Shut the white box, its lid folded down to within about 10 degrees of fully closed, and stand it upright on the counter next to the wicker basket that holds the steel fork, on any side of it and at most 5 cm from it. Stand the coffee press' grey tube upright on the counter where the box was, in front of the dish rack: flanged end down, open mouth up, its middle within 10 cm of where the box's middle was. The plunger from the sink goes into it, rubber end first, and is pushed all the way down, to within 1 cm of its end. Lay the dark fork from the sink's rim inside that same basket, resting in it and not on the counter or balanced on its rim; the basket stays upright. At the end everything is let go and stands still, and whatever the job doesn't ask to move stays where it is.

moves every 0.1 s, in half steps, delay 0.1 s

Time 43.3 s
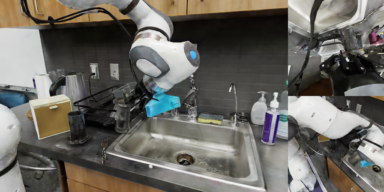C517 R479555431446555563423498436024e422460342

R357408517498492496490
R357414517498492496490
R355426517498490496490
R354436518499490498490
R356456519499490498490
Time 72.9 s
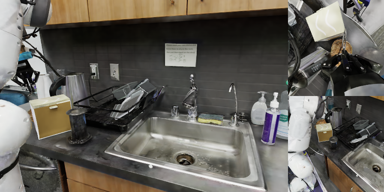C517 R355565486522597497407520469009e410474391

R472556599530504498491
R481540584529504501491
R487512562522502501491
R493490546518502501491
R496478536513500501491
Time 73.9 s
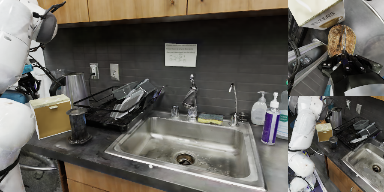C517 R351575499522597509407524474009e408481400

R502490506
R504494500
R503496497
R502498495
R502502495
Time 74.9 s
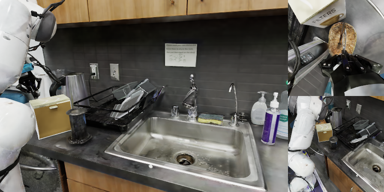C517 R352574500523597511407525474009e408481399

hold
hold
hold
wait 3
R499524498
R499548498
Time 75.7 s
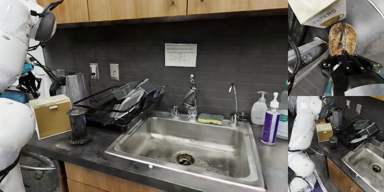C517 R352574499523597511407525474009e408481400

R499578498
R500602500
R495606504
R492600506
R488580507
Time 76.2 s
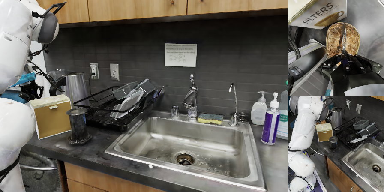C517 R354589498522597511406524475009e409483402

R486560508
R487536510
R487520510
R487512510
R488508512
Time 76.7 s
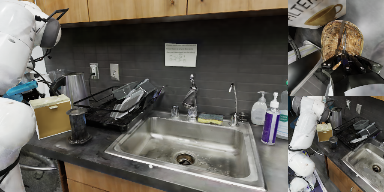C517 R353595498522597511406524475009e409486404

R489508509
R491508510
R495506509
R499504507
R500500506
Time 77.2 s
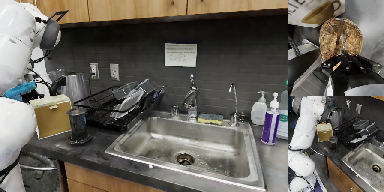C517 R352597499522597511407525474009e408487405

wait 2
R501496497
R502498495
R502498495
R504498494
R505498496
R505498496
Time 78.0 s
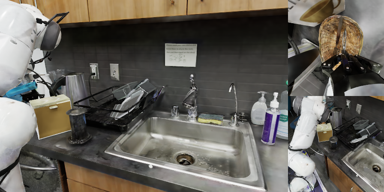C517 R352597500522597511406524475009e408488406

R503498497
R503498497
hold
R501498497499500498519
R501498497499500498519
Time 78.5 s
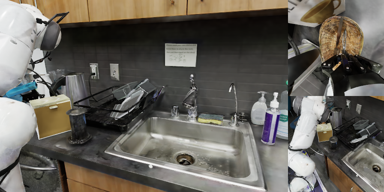C517 R352597499523597511406525475010e408488406

R499496498500500500518
R500496500500500500509
hold
hold
hold
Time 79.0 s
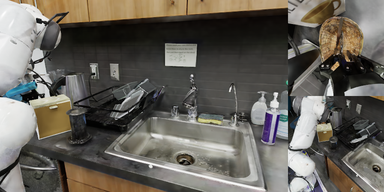C517 R352596499523597511407525475028e408487406

hold
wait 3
R500470500
R500440500
R494400496
R487374490
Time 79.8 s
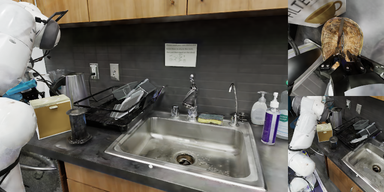C517 R352591500524597511407526475028e407485404

R481362486
R478364483
R480392484
R484418487
R491458493
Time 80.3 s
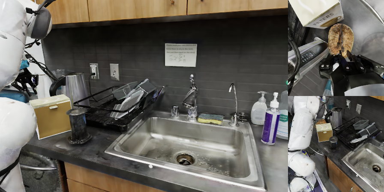C517 R349566498524596512407526476028e405479397

R497486497
R497502499
R497508499
R497508499
R498508501
R498506501
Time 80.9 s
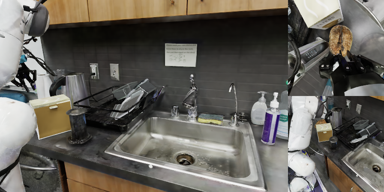C517 R348563497524596512407526475028e405478396

R499506503
R499506503
R500504504
R497502503
R497500503
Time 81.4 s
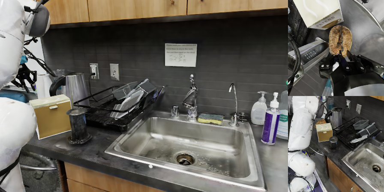C517 R348564497523597510407525475028e405478396

hold
hold
hold
hold
hold
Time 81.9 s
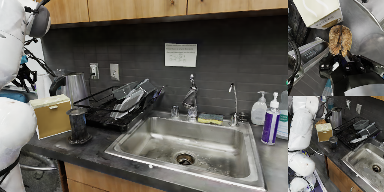C517 R348564497523597511407525475028e405478396

hold
hold
hold
hold
hold
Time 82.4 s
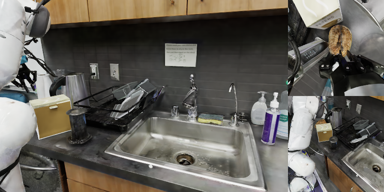C517 R348564497523597511407525475028e405478396

hold
hold
hold
hold
hold
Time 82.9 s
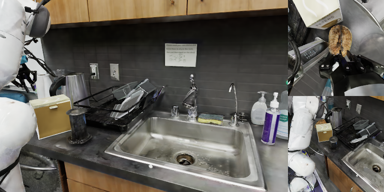C517 R348564497523597511407525475028e405478396

done
